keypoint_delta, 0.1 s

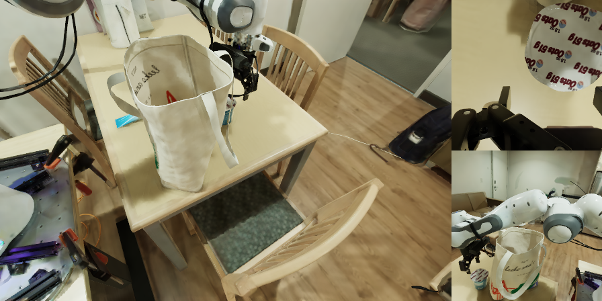R 40 501 662, -12 98 -14, -69 2 72, 88. Camera 605, 0 78 62, 100 -1 0

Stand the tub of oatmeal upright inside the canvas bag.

R502507507495502508501498501
